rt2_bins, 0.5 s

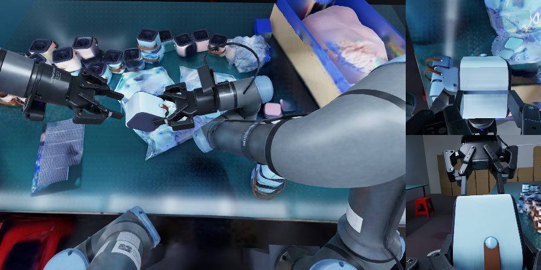R 394 140 304, -24 97 -4, 97 24 -4, 71. L 378 215 346, 15 -69 -71, 98 21 0, 52. Camera 94 -6 768, 45 2 -89, 4 -100 -1

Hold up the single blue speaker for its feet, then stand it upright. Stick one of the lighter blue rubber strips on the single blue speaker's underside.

0 128 128 128 128 128 128 97 129 126 123 127 130 126 101
